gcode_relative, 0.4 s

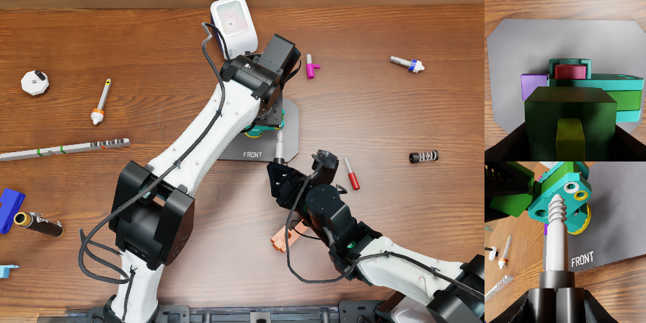R 292 -35 91, 76 48 -44, -5 -63 -78, 31. L 406 10 120, 25 -1 -97, -6 -100 0, 46. Camera 49 44 896, 31 -1 -95, -2 -100 0

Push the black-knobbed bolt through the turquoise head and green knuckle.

T1 G91 G1 X-10.0 Y37.6 Z-4.2 A6.1 B0.8 C2.7 S0.0
T2 G91 G1 X0.0 Y0.0 Z0.0 A0.0 B0.0 C0.0 S0.0
